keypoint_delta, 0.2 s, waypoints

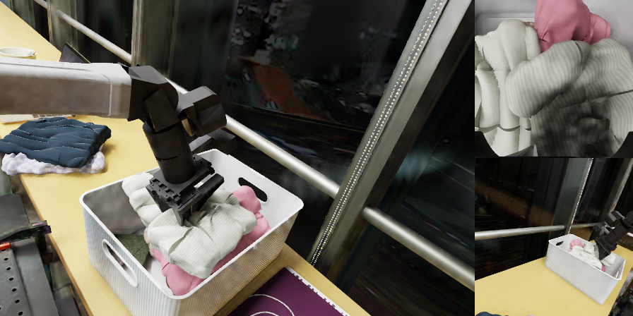R -32 390 426, 35 91 20, 70 -12 -70, 50. Camera 551, 10 48 87, 98 -21 0

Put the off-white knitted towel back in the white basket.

R501498500528495474472505531
